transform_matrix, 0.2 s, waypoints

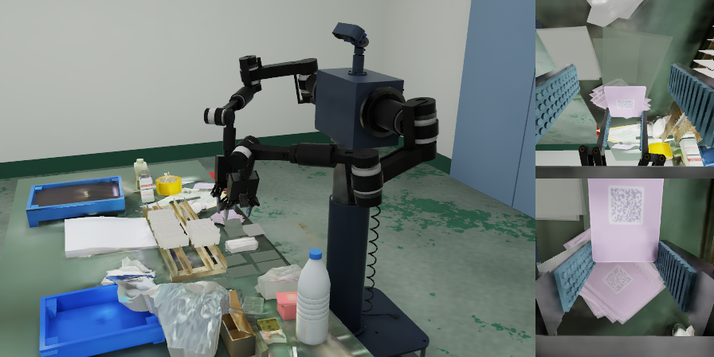R 454 -127 62, 11 16 -98, 99 1 12, 53. L 454 4 93, 0 -47 -88, 100 -1 1, 73. Camera 954 1670 866, -33 -88 -34, -94 35 0
right matrix: -0.031 0.993 0.113 0.454 0.986 0.012 0.165 -0.127 0.162 0.117 -0.980 0.062; gripper: 0.053
left matrix: 0.014 1.000 0.004 0.454 0.882 -0.011 -0.472 0.004 -0.472 0.010 -0.882 0.093; gripper: 0.073

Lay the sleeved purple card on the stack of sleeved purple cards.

right matrix: -0.030 0.993 0.112 0.456 0.986 0.011 0.165 -0.130 0.163 0.116 -0.980 0.060; gripper: 0.047
left matrix: 0.005 1.000 0.005 0.454 0.882 -0.002 -0.471 0.004 -0.471 0.006 -0.882 0.092; gripper: 0.075
